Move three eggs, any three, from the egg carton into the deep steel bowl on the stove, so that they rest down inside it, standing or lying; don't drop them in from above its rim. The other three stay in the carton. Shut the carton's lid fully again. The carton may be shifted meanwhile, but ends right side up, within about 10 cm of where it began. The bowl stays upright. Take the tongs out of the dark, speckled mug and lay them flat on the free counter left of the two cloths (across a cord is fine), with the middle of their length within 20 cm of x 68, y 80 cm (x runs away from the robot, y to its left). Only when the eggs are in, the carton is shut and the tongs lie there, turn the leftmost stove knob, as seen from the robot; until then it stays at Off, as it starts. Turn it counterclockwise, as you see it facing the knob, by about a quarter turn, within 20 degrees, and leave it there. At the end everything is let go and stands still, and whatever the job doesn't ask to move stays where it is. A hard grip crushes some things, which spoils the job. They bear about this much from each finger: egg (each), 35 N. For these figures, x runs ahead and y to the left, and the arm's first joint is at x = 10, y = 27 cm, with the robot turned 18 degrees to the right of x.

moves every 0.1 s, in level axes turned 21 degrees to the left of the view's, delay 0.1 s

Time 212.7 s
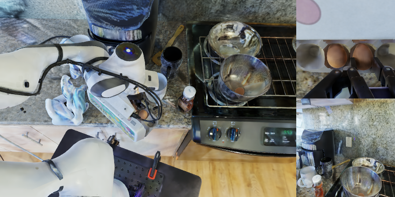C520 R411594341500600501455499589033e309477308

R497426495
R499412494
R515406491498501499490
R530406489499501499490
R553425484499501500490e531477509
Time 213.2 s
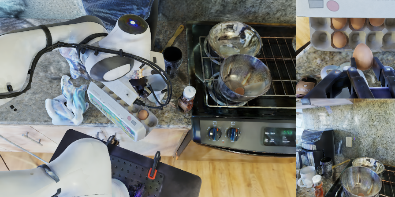C520 R414569341498600503453497588033e308472301

R570442481500500502490e556464518
R582461479501498504490
R589472480503497506490
R594479482504497506490
R595483485504496506490e617448481
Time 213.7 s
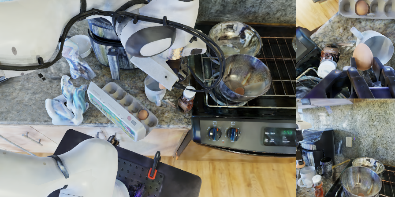C520 R442551334500600504453496588033e327463307

R594486487504496506490e620453463
R592488490505495506490
R566488496505496505490
R555489498505498504490
R543488498503499503490
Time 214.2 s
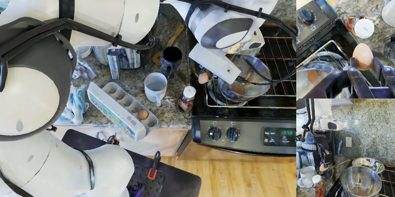C520 R475550327495599509449490585033e365450301

R548491495501499502490
R541495491
R554502484497498503490
R566510480497497505490
R567538483496497506490e569566563
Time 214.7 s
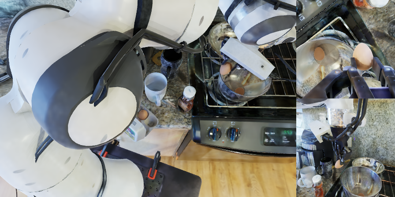C520 R495544325496598519448482583033e383452296

R563567485494497507490e572580568
R538591495491497506490
R518601503489497505490
R504592505489498505490e522565556
R500576503491499503490e512558548
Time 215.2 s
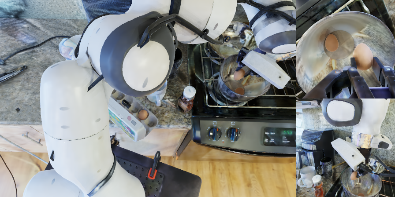C520 R512564324492597521446478581033e401469310

R500556499493500501490
R499542498493499501490
R498528498494499500490e497535529
R498520498494499500490e495532527
R497516497494499500490
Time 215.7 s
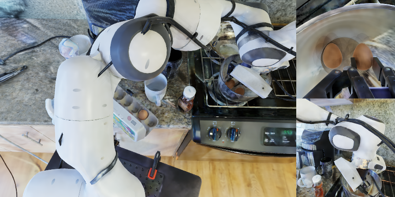C520 R512583325491598520447478582033e405481320

R494515498494499501490
R493511498494499502490
R493507497495500502490e494521517
R494504496495500502514e494519516
R494503496495499502510
